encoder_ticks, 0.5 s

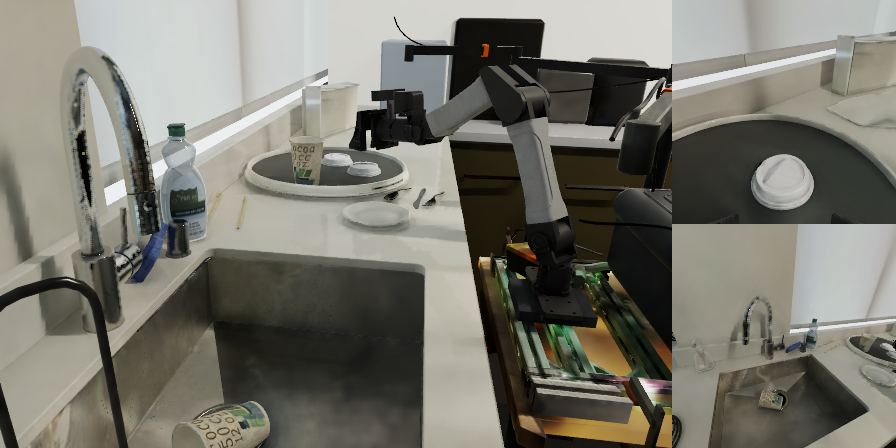R joints -44 113 78 28 0 0, 429 -411 97, 71 -69 -12, -70 -72 0, 74. Camera 280 972 403, 15 -92 -36, -99 -16 1
1551,3335,2935,2366,2053,2051,74

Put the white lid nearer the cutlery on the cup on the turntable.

1551,3349,2887,2433,2054,2048,74
